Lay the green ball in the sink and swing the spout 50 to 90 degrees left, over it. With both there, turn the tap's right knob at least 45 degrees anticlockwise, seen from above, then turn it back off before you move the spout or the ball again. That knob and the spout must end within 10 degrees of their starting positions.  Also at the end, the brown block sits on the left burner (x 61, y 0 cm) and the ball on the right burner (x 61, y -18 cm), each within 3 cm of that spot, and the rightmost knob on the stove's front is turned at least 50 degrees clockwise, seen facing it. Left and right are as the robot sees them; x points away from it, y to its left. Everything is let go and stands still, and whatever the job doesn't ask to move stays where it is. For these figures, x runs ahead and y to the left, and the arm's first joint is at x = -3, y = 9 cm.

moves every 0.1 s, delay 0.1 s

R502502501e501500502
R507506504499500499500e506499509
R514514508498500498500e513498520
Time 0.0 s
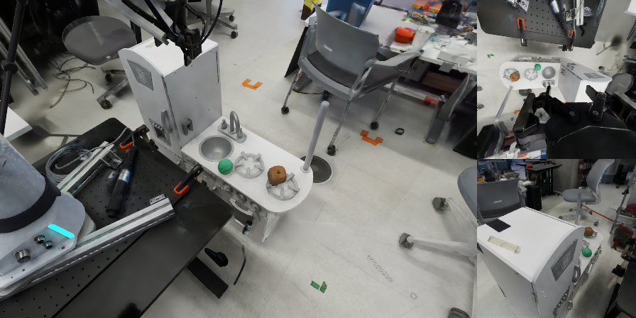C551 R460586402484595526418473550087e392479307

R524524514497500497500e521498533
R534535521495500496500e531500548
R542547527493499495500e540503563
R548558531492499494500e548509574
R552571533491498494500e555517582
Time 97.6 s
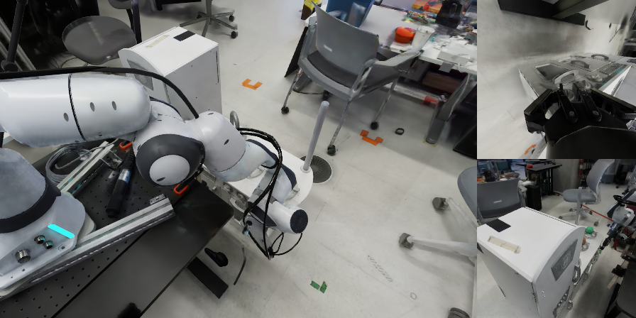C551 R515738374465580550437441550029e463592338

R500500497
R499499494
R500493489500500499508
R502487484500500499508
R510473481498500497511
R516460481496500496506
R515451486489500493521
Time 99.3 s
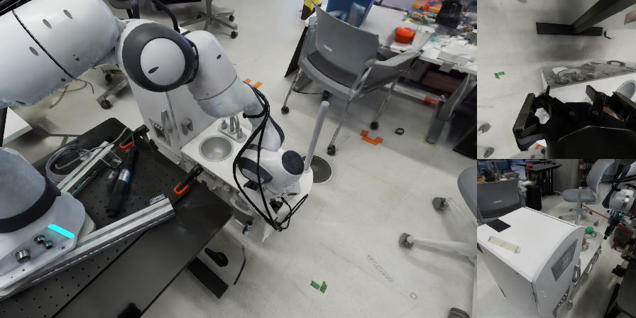C551 R520715369480596518427473562087e460559360

R501493494
R502493497
R501494499
R500497500
hold
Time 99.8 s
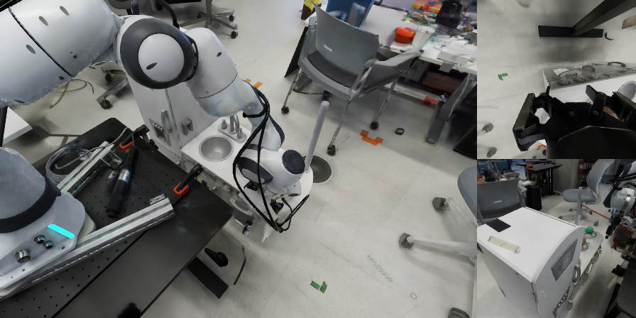C551 R520712367480597517427474563087e460558360

hold
R500502501
R500502502
R501501501
hold
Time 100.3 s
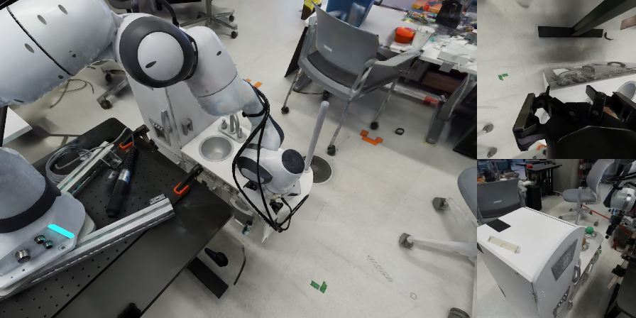C551 R520712368480597517427474563087e460557360

hold
hold
hold
hold
hold
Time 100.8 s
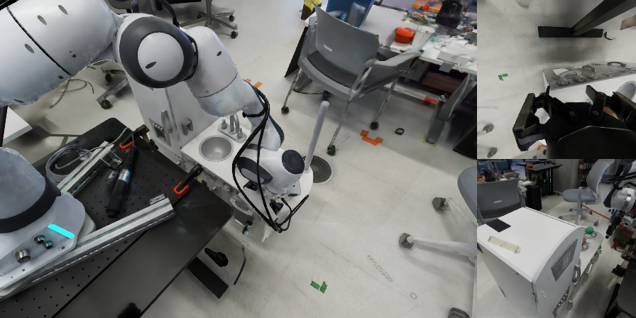C551 R520713367480597517427474563087e460557360

hold
hold
hold
hold
hold
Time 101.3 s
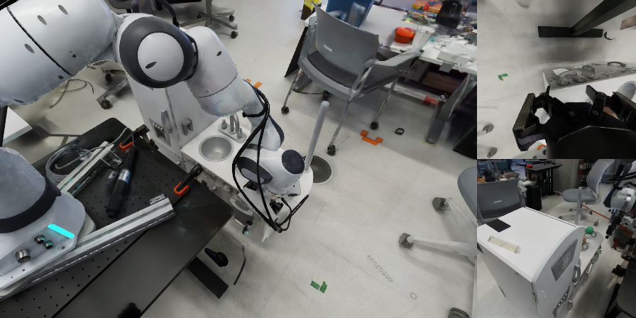C551 R520713367480597517427474563087e460557360

hold
hold
hold
hold
hold
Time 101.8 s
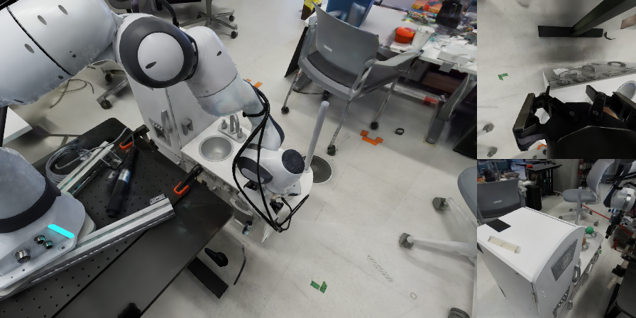C551 R520712368480597517427474563087e460557360

done
